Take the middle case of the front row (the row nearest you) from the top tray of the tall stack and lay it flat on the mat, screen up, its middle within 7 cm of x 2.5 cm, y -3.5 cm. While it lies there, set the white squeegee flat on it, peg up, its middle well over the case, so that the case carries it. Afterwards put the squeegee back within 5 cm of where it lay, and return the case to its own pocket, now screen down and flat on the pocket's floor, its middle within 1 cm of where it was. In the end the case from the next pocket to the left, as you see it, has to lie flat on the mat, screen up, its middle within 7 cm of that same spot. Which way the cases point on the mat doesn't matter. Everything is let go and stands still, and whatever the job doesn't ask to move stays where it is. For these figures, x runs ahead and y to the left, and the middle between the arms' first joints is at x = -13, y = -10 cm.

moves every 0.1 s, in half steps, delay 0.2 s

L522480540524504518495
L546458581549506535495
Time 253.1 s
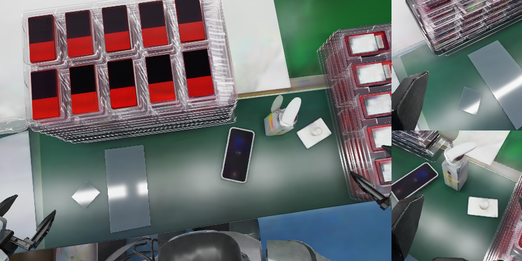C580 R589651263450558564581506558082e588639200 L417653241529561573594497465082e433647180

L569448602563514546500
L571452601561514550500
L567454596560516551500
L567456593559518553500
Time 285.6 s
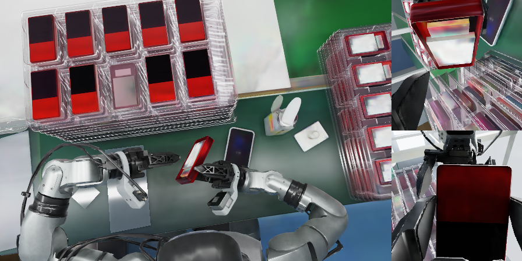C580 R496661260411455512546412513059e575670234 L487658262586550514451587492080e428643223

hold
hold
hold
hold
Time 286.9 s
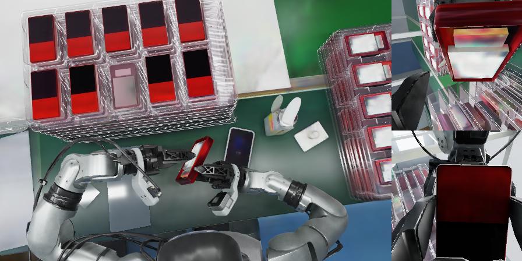C580 R496661260411455512546412513059e575670234 L496661264587547512454588490080e430647228

L519514507
L512510503
L505506503502498501460
L502502501502498501460
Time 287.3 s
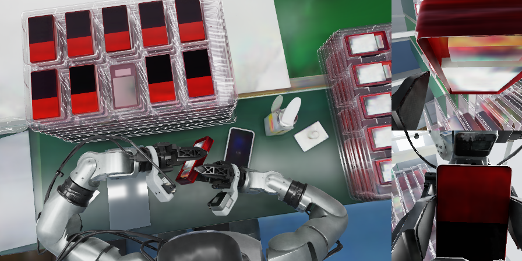C580 R496661260411455512546412513059e575670234 L500664265587548513453588490080e432649230

L502502501502498501460
L503500499500498500460
L500500500500500500460
L500500500501500498460
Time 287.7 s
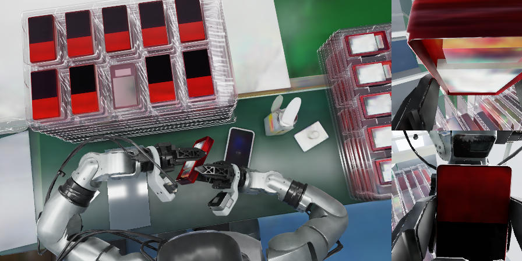C580 R496661260412455512547412513059e575670234 L501664265586548514453587489059e432650231

R500500500499500497524
R500500500501500498524
R500498500500500500519
hold
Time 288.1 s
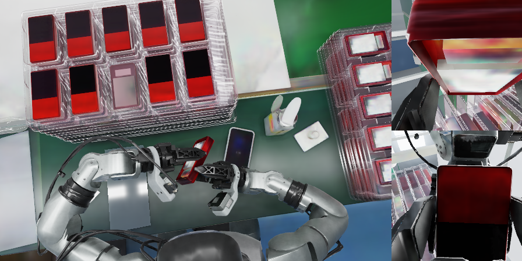C580 R496661259411456511545412513078e575670234 L501665265587548514453588490059e432650230

hold
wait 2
R523510500 L479482499503498502490
R543520499 L461464499506496506490
R557526495 L450428504518488513490
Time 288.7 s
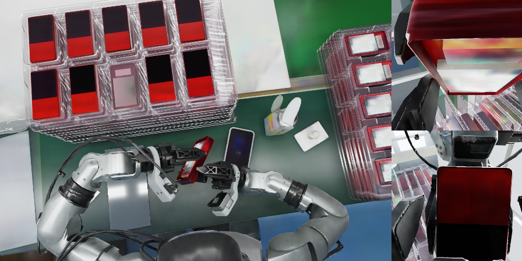C580 R497661260411455512546412513081e577669234 L500664265586548515453588490059e431648229

R558524494 L451402510528482520490
R561518496 L452386520536474525490
R562514499 L454384528539470529490e501456494
R564510502 L446414549538464530490e506474509
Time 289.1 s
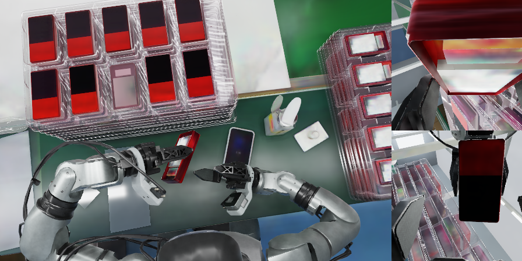C580 R508665260412455513546412513081e581665231 L492649267578554531443582501059e429640226

R566508504 L438440570535458531490
R566508504 L428476589531458538490
R565508505 L423498598523460543490
R543508503 L420524598507468554490
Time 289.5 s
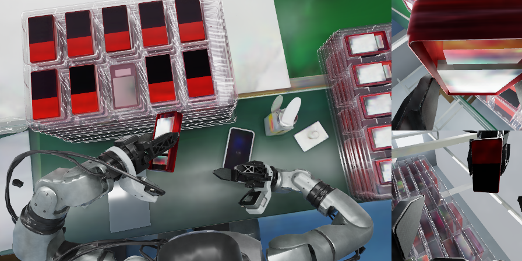C580 R519666260412455512547412513081e584660230 L484636276558557559427568506059e431635228

R521508501 L417538595497474562490
R506506499e501506491 L415548591489478566490
R504506498e502506489 L410554588485480569490
R503504499 L409552585484482570490
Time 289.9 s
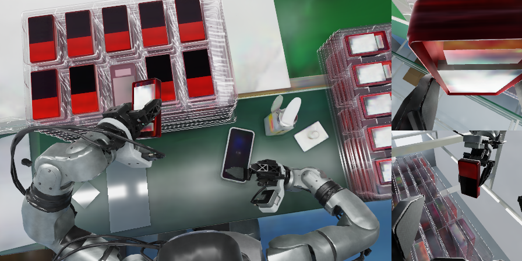C580 R524666261412454511547413513081e585658230 L473640293529569567409541497059e439631238

R503504499 L408550584483482572490
R500504500 L426536551488484549490
L439528514489484529490
L466508498496492510490
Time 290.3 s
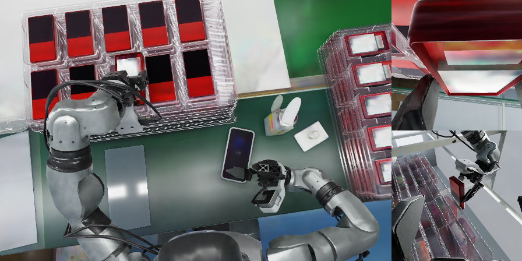C580 R524667261411455511546412513081e585658229 L463647308497578563401505490059e450626247

L487498499500496504490
L489496498
L493494500
L496496500
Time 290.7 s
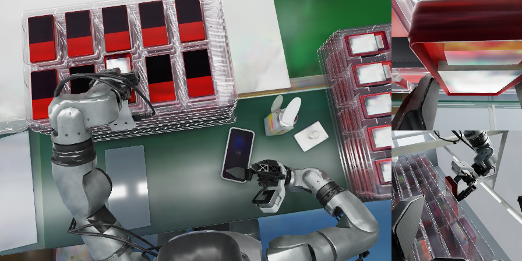C580 R524667261411456511546412513081e585658229 L459648307493579561401503486059e453625248

L496498500
hold
hold
hold
